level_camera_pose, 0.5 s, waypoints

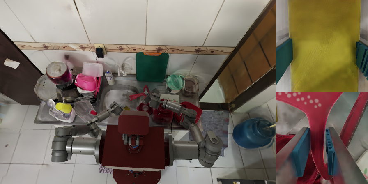R 67 1269 617, -19 90 40, 75 -13 65, 18. L -146 1467 565, 21 95 22, 73 0 -68, 65. Camera 1508, -1 89 46, 100 1 0
R517817404481590540575487565018 L464867391521595522573500432065

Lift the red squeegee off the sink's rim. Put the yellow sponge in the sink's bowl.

R516816404480589541574486566000 L464868392521595522572500431074
